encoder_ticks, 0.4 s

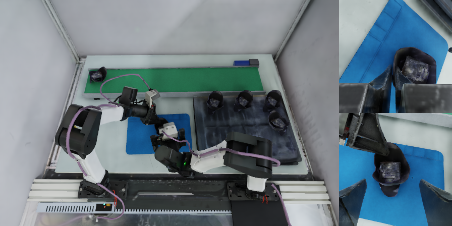R joints 77 105 44 31 60 25, 224 45 79, 94 23 -25, 25 -97 4, 84. L joints -18 102 49 -1 46 13, 308 85 50, 18 -82 -55, -78 -46 43, 3. Camera -173 9 950, 50 2 -86, 1 -100 -2
2923,3244,2545,2396,2728,2332,84,1846,3206,2605,2034,2568,2199,3

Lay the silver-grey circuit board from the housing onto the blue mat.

2908,3281,2554,2440,2722,2322,85,1846,3206,2605,2035,2570,2199,0
